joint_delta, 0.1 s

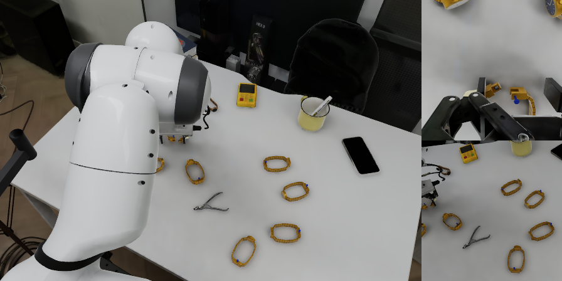R joints 20 52 9 -101 -14 152 6, 556 302 11, -1 0 -100, -53 85 1, 72. Camera -11 -190 962, 53 32 -79, 52 -85 0

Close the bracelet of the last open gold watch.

R511500492507508498533481
